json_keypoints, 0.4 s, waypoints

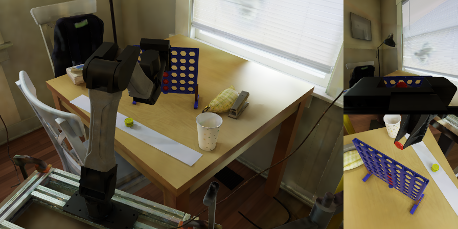R 552 50 244, 94 22 25, 23 -97 -1, 27. Camera -405 -364 726, 75 30 -59, 37 -93 0
{"arm": {"points": [439.3, 23.4, 214.0, 546.8, 73.2, 244.5, 557.8, 27.1, 244.1]}}

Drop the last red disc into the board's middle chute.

{"arm": {"points": [479.8, 29.3, 225.5, 580.6, 71.7, 277.4, 588.4, 40.9, 277.7]}}
